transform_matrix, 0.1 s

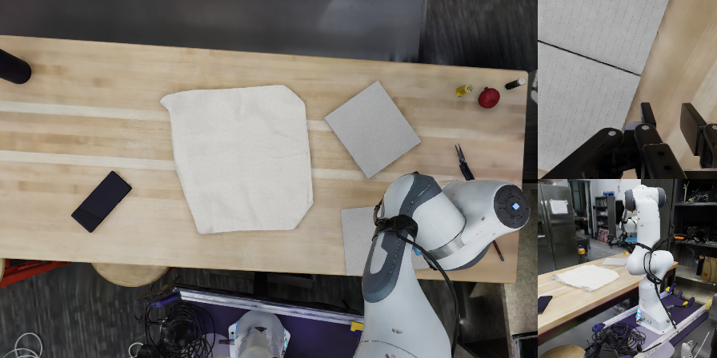R 452 -320 80, -4 6 -100, 86 52 0, 27. Camera 456 54 939, 0 -3 -100, 12 -99 3
matrix: -0.516 0.856 -0.039 0.452 0.854 0.517 0.059 -0.320 0.070 -0.003 -0.998 0.080; gripper: 0.027

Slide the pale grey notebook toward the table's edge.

matrix: -0.349 0.936 0.046 0.457 0.937 0.347 0.050 -0.307 0.030 0.061 -0.998 0.058; gripper: 0.021
